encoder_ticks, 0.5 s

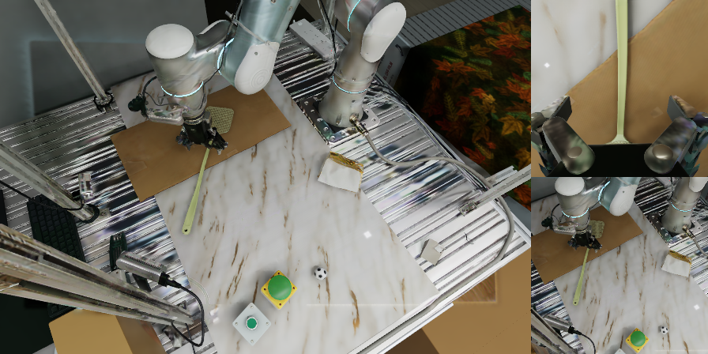R joints 1 -26 7 123 -6 57 -42, 521 -42 53, -1 0 -100, 81 -59 -1, 94. Camera 613 514 895, -24 -40 -89, -88 47 2
2055,1756,2124,3448,1976,2701,1569,94

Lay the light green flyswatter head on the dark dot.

2047,1804,2134,3437,1987,2647,1558,94
